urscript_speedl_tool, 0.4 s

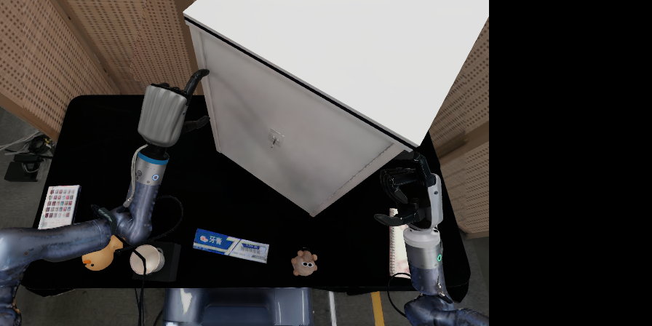R 233 415 123, -79 -60 -13, 17 -42 89, 92, tips -12 81 134, -17 157 142, -21 85 84, -35 80 71, -51 87 61. L -82 462 334, 62 45 65, 8 -85 51, 90, tips -18 84 133, -12 158 137, 6 84 83, 22 84 71, 39 90 64. Camera 886, 0 93 38, 100 -1 0

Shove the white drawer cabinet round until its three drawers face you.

speedl(in_tool([-0.012, -0.004, 0.019, 0.00, 0.01, 0.02]), a=5) # right
rq_move(2) # right
set_thumb([0.000, 0.000, 0.000]) # right
set_index([0.000, 0.000, 0.000]) # right
set_middle([0.000, 0.000, 0.000]) # right
set_ring([0.000, 0.000, 0.000]) # right
set_little([0.000, 0.000, 0.000]) # right
speedl(in_tool([0.016, 0.005, 0.002, 0.03, 0.02, 0.00]), a=5) # left
rq_move(0) # left
set_thumb([0.000, 0.000, 0.000]) # left
set_index([0.000, 0.000, 0.000]) # left
set_middle([0.000, 0.000, 0.000]) # left
set_ring([0.000, 0.000, 0.000]) # left
set_little([0.000, 0.000, 0.000]) # left
